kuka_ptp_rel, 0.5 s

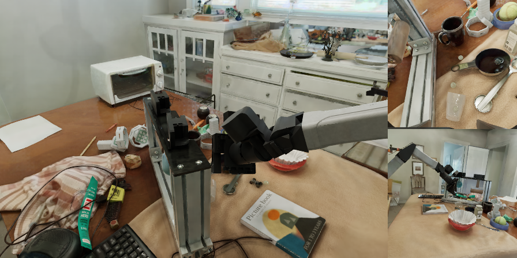R joints 22 129 105 -21 28 45, 555 172 132, 75 -20 -63, -44 -86 -25, 68. Camera 229 575 576, 64 -58 -51, -67 -74 -1

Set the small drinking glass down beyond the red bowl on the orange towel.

PTP_REL {A1 0.10, A2 2.09, A3 2.46, A4 -0.45, A5 0.02, A6 -0.04}
GRIP(67.5)
